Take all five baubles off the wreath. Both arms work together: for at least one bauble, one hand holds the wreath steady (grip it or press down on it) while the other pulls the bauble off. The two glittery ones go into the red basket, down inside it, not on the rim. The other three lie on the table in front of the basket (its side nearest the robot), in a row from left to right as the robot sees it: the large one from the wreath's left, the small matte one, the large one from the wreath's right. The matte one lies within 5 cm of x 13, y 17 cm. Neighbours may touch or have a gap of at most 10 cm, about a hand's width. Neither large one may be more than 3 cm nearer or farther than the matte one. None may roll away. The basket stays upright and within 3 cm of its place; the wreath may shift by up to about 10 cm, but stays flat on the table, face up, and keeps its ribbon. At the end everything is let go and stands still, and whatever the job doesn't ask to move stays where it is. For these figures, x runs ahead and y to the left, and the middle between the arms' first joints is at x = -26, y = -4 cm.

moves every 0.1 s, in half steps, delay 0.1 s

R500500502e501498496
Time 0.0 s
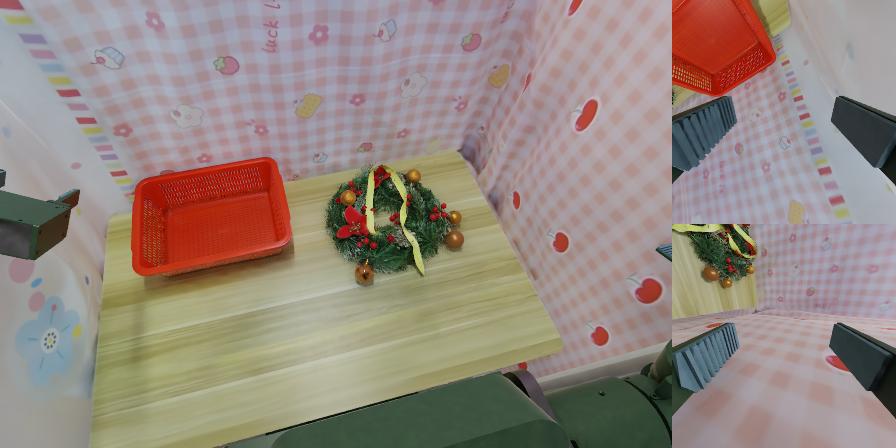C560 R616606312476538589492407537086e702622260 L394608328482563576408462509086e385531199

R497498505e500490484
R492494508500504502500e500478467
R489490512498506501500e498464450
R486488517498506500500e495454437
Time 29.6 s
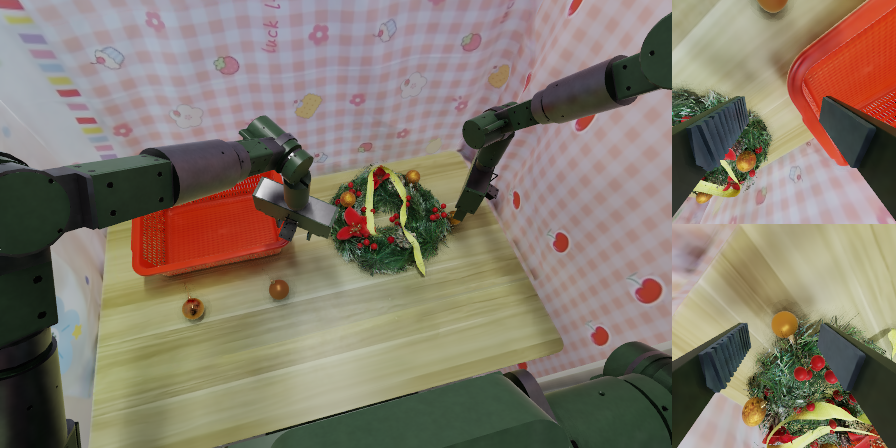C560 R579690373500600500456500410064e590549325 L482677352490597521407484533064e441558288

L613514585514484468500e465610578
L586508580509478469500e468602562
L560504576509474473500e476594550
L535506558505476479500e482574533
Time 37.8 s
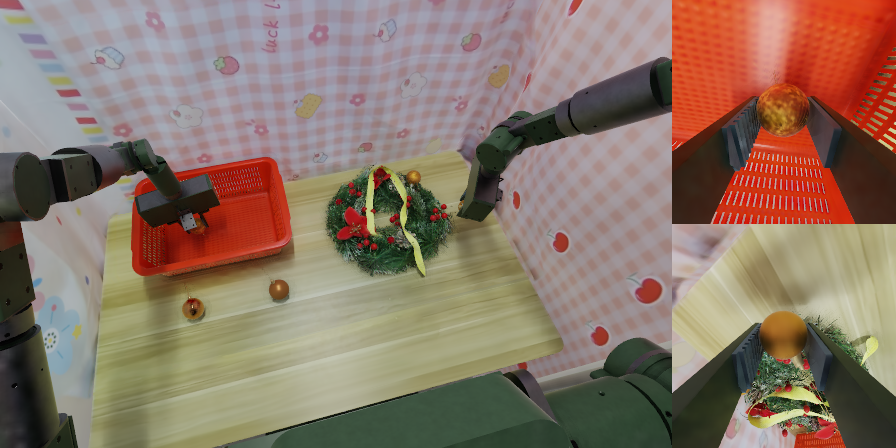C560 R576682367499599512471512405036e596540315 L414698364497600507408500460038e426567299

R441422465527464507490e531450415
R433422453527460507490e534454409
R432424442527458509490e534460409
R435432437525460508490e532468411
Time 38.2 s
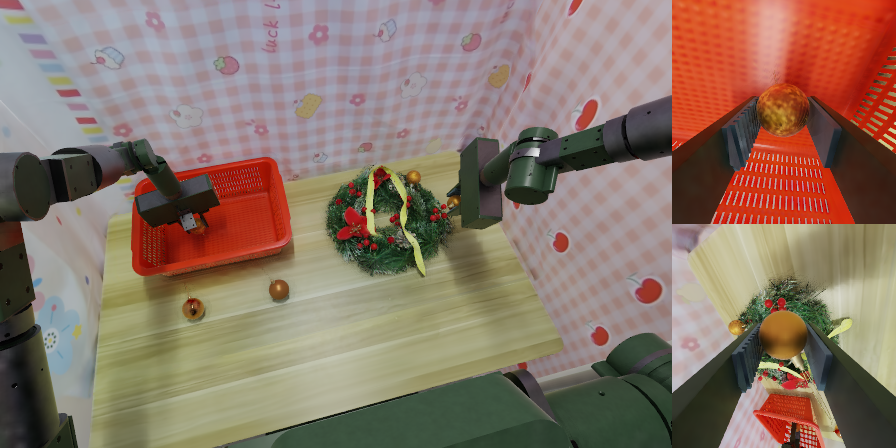C560 R563666359488595530496529404036e602531298 L414698364497600507408500460038e426567299

R439442428521462507490e530474417
R448452428517464506490e527480424
R460464435513468505490e522486435
R473476448510476502490e518492451
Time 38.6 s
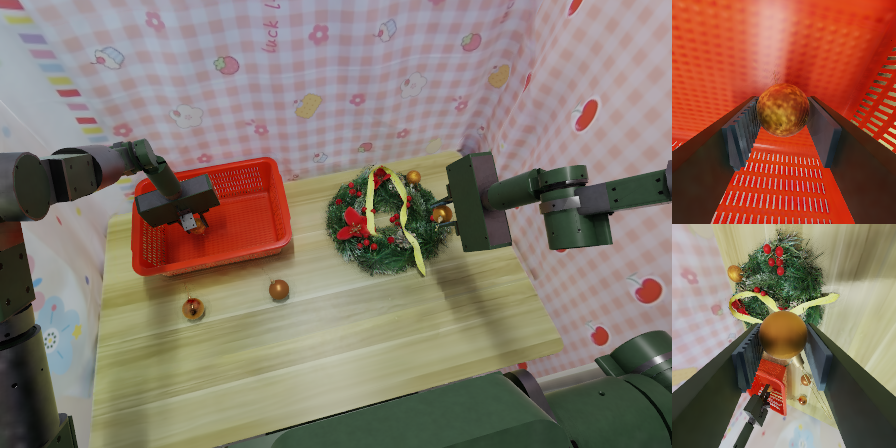C560 R551655344474589537519543412036e608525282 L414698364497600507408500460038e426567299

R487486468506488501490e511496472
R495494488e505498489
hold
hold
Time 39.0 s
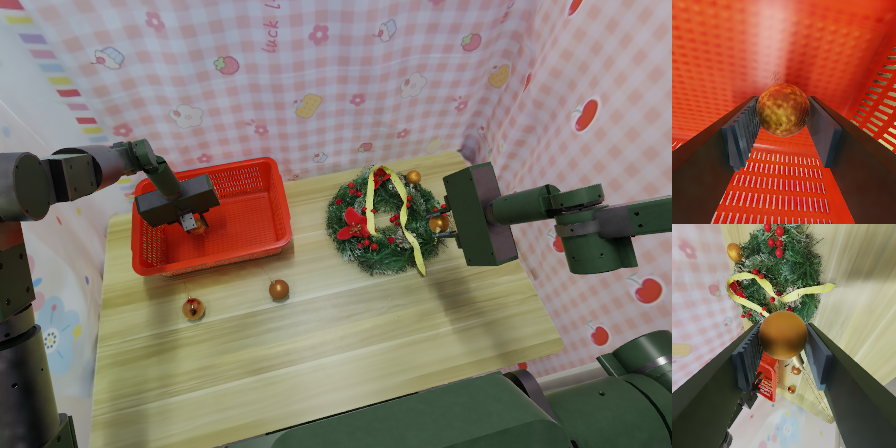C560 R548653338470587538526546415036e610524276 L414698364497600507408500460038e426567299

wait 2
R493502502e492500506
R475508508499498498490e479504526
R453520517497496495490e462510555
R426532523495498495490e443520581
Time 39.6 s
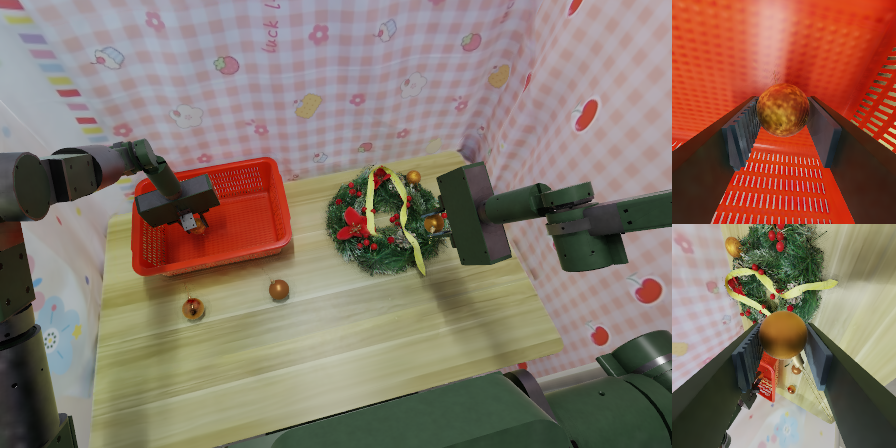C560 R544654339470588537527545415036e607525280 L414698364497600507408500460038e426567299

R400544523495498495490e428534602
R375556515493498496490e414550617
R355566506490498500490e406570625
R337576492487500503490e399590628
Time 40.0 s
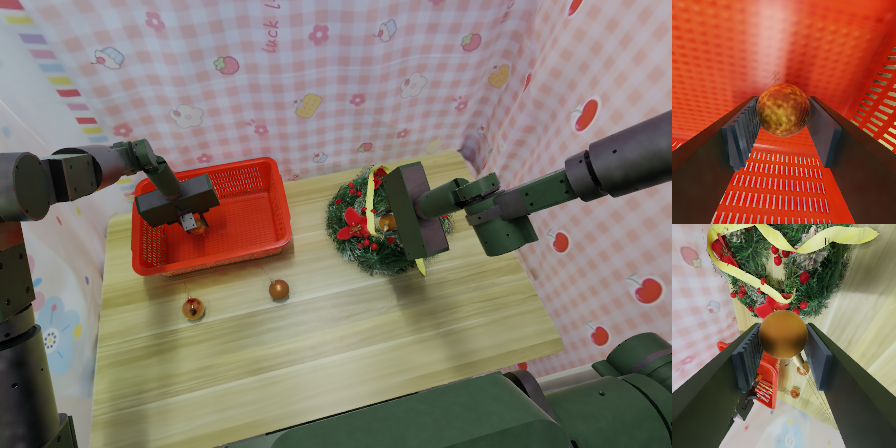C560 R521663344472590533529541413036e592534301 L414698364497600507408500460038e426567299

R328578479484504506490e399610620
R321582459481508510490e397630613
R324580443478514513490e401644595
R333574433476518515490e407652576
